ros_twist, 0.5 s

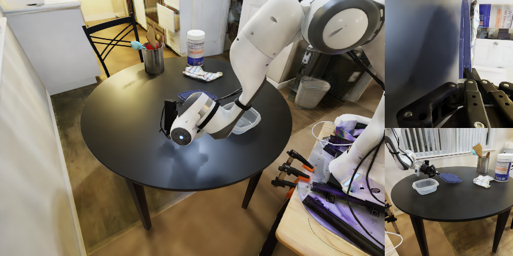R 656 69 63, 47 -82 -33, 16 -29 94, 2. Camera 208 678 631, 43 -58 -69, -79 -61 2

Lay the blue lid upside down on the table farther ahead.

twist: {linear: {x: -0.002, y: 0.005, z: -0.038}, angular: {x: 0.28, y: 0.17, z: 0.00}}
gripper: {position: 0.000}
